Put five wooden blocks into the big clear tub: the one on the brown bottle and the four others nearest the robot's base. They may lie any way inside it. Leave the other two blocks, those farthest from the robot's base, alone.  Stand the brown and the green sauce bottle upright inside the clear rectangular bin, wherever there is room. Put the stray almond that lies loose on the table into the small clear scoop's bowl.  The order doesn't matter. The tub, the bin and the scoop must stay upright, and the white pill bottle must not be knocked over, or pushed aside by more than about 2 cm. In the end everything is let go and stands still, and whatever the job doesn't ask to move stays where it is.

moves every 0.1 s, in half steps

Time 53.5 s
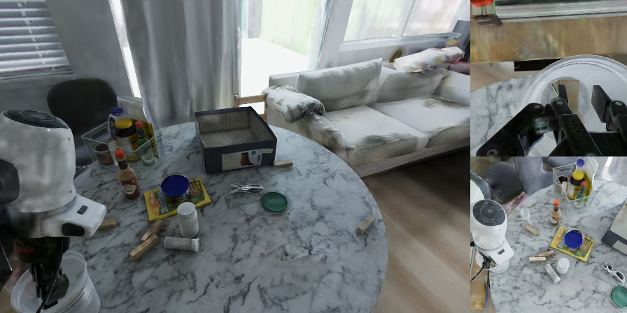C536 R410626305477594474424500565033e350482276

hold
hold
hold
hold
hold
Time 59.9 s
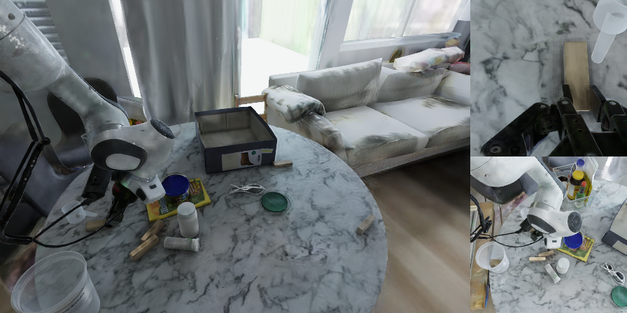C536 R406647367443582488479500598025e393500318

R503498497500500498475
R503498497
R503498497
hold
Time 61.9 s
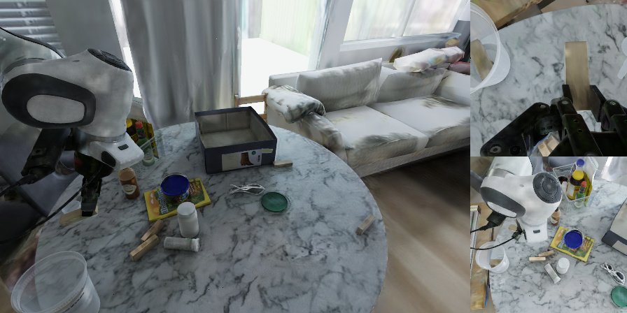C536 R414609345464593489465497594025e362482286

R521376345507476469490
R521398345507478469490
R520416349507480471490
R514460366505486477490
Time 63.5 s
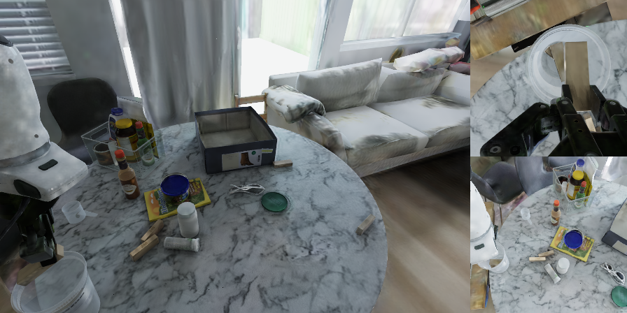C536 R418601312485599493451499587025e332488261

R506498499
hold
hold
hold
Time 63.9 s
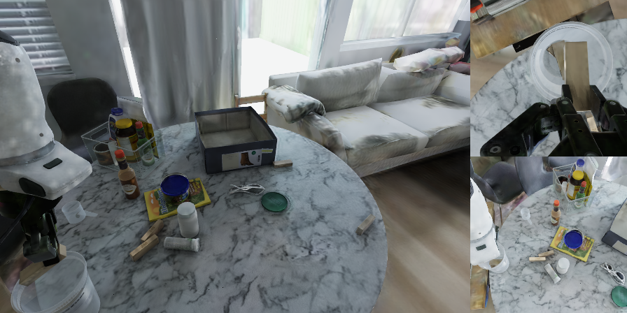C536 R419601312485599492451500587025e333487262

hold
hold
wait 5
R497518503
R498540508
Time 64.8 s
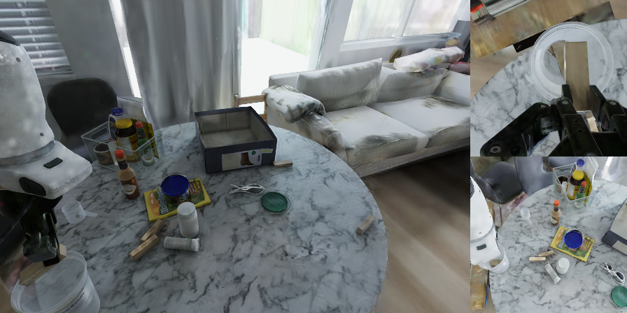C536 R419601312485599491450500587025e334487263

R494572507
R491600504
R489604504
R489596502
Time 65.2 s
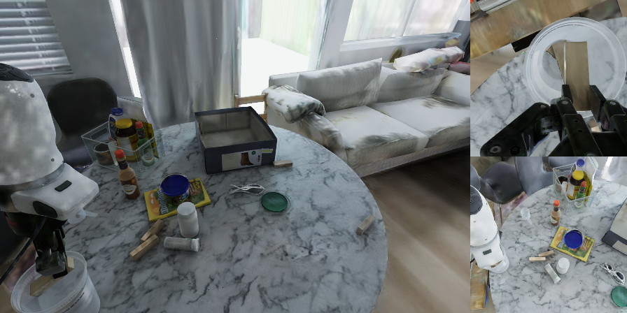C536 R418613312486599491450500587025e339485266

R491576502
R491558502
R491542502
R491534502
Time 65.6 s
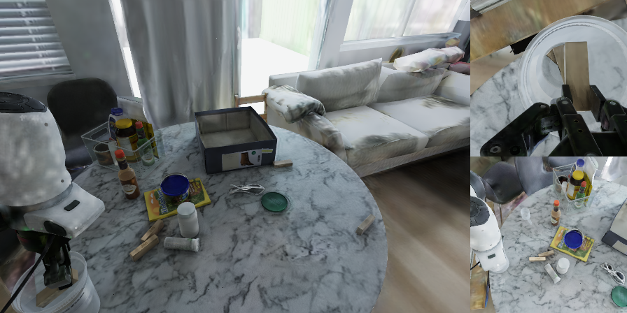C536 R417621311485598491450501587025e345483270

R493522503
R493516503
R495512503
R497510503
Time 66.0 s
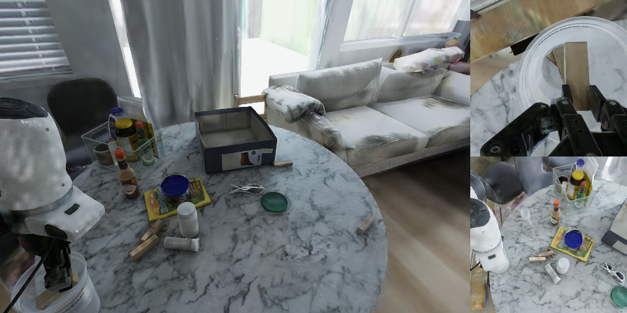C536 R417622311485598490450501587025e346483271

R497510503502502498514
R497510503502502498509
R495508503502502500509
R495506503
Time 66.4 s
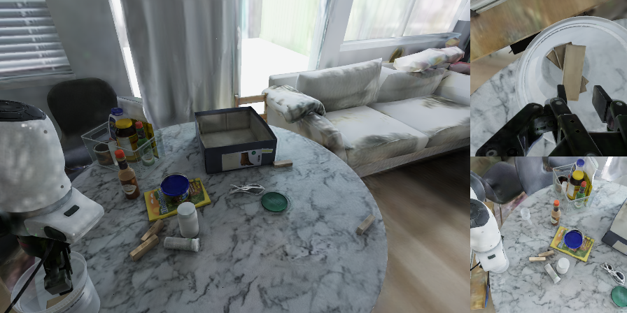C536 R416623311485598491450501587034e346483271

R497504503
R499502504
hold
hold
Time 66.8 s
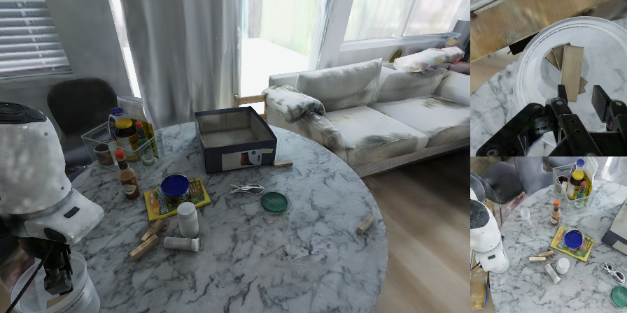C536 R416623311485598491451500587033e346483271

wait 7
R502474502
R503450503
R505412505
R505380505
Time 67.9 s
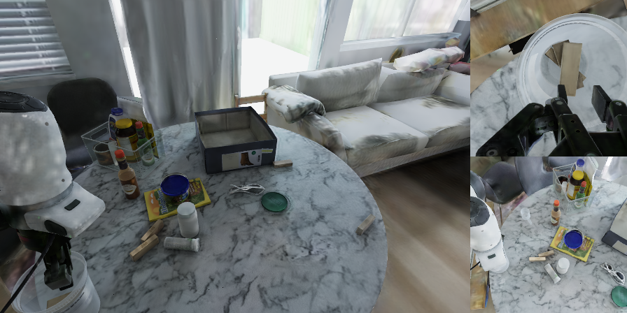C536 R418618312484598491451500587033e344483269

R509386516
R512406527500498498500
R523460552503488495500
R534506576504478493500
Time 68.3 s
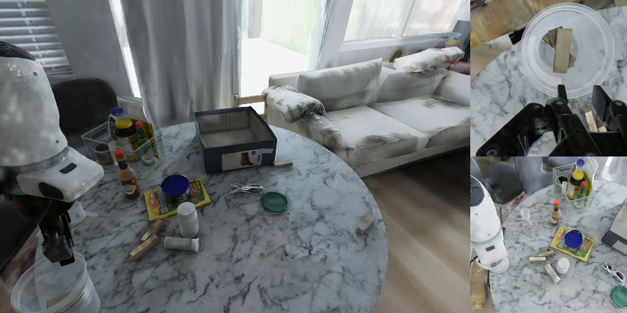C536 R421606316487599493450499586033e339485264

R547554599507468489511
R560588614509460488511
R563610611509458490508
R563622603508458492500
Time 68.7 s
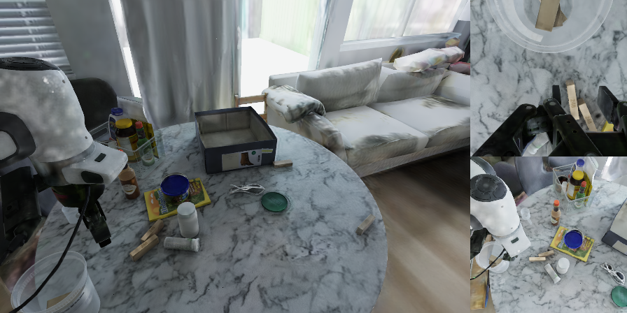C536 R429616333498600499435500576045e353482274

R550614577503468495500
R539602554500476498500
R525566533500484500500
R518534521500490500500
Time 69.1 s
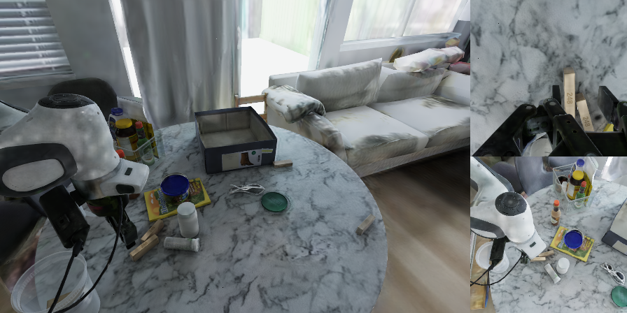C536 R434630340500600499428500569045e369482289

R511510513502492500500
R506498510502494500500
R503494507
R501496506
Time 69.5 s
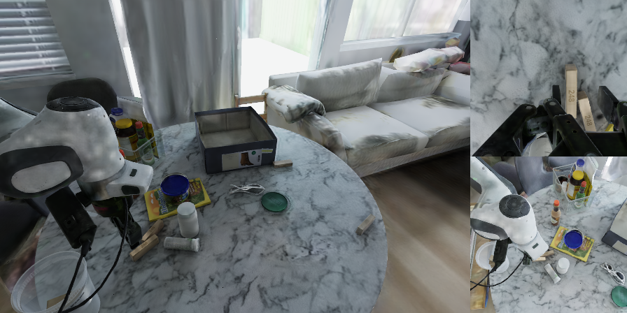C536 R435631341500600500427500568045e371483291

R499496504
R497498503
R498498500
hold
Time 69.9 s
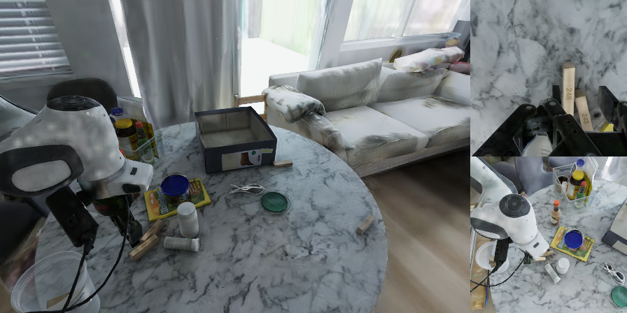C536 R435631342500600500426500567045e371483291

hold
R501498496
hold
hold
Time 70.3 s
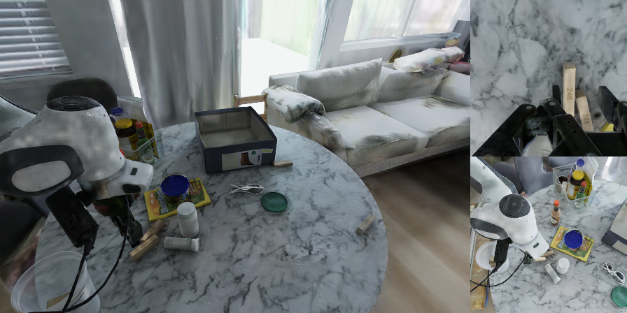C536 R435631342500600500426500567045e371483291

hold
hold
hold
R502520502500498500500
R507542506500494500500
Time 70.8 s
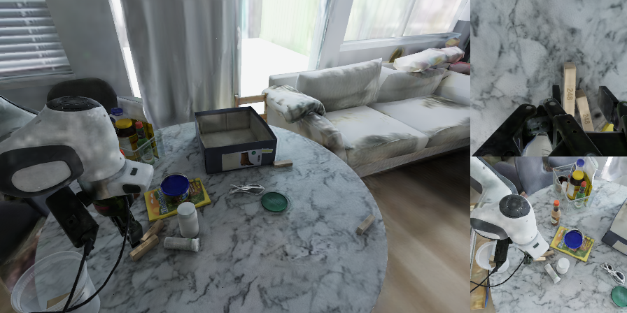C536 R435631342500600500426500567045e371483292

R507564506
R509582506
R507580504
R507570504
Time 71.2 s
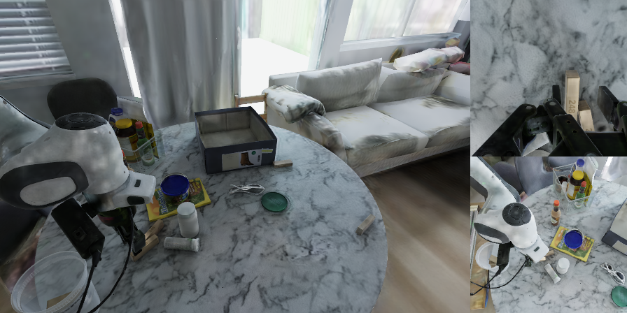C536 R435640341499600500424499566045e376485297

R507554504
R505540503
R507528504
R507518504
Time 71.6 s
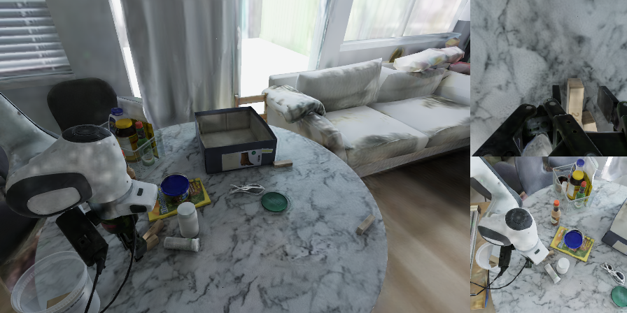C536 R434644341499600500424499565045e380487301

R507512506
R507510506
R507510504500500498460
R507510504500500498460
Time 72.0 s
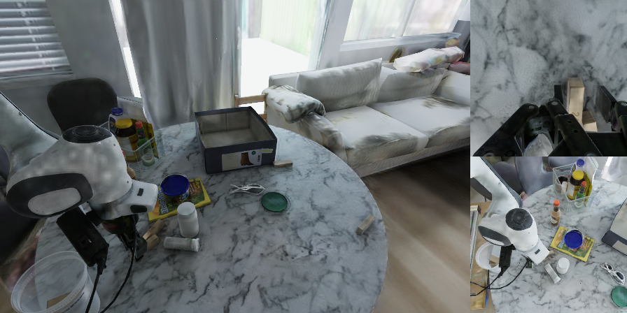C536 R435645341499600500424499565037e381488302

R505510503500500498460
R503508503500500498468
R502506502500500498477
R500502502500500500486
